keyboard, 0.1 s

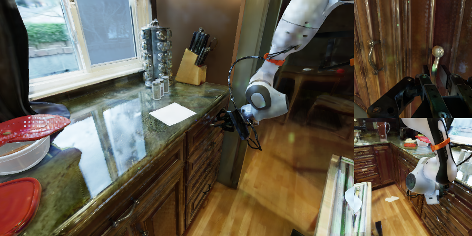R 206 460 769, -68 56 47, -47 -83 32, 24. Camera 338, 0 48 87, 100 0 0

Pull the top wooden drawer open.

> x9
